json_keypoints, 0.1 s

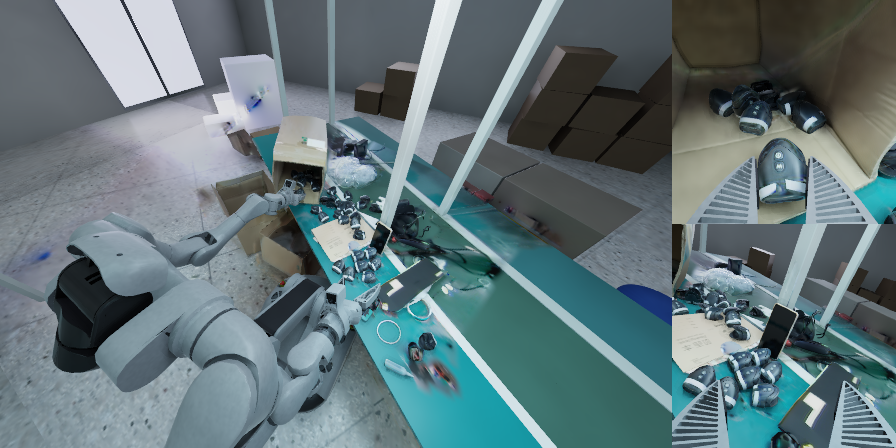R 356 -255 186, 92 1 -40, 14 -94 31, 119. L 755 311 68, 83 22 -51, 18 -97 -14, 53. Camera -2 -358 871, 59 33 -73, 50 -87 1
{"right": {"points": [245.7, -256.0, 233.0, 346.4, -190.0, 164.3, 365.4, -320.7, 206.7]}, "left": {"points": [655.2, 283.9, 129.3, 761.5, 275.3, 63.2, 748.5, 346.3, 73.3]}}

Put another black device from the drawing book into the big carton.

{"left": {"points": [668.8, 291.1, 128.7, 775.4, 286.4, 63.7, 761.8, 353.6, 73.5]}}
